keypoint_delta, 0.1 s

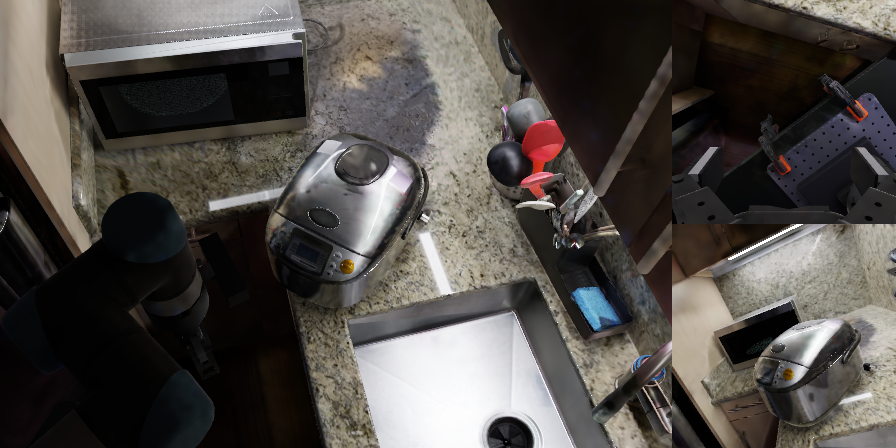R -193 839 360, 0 100 0, 48 0 -88, 85. Camera 1158, 0 84 55, 100 0 0

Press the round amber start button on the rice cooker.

R545520525500491521485507513
